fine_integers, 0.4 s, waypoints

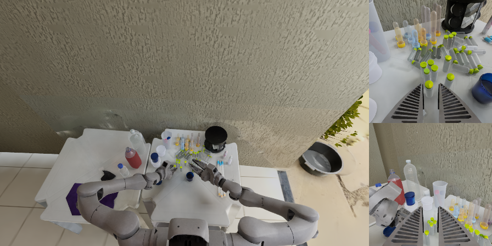R 490 -14 230, 63 73 -26, 74 -67 -5, 31. L 533 124 61, 61 -36 -71, -51 -86 0, 32. Camera -72 -3 1317, 64 4 -76, 4 -100 -2
49049,-1375,23030,-19724,-8335,-14735,3122,53267,12441,6050,26324,-7151,10916,3151

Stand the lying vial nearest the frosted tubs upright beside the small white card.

49076,-1389,23061,-19736,-8312,-14749,3344,51224,13350,14050,26335,-7110,10885,3316
